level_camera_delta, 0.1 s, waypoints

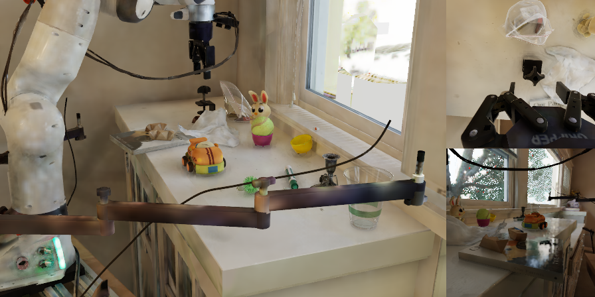R -65 358 1686, 1 100 1, 43 1 -90, 75. Camera 515, 0 33 94, 100 0 0

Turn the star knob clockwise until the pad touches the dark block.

R507503500498498501499
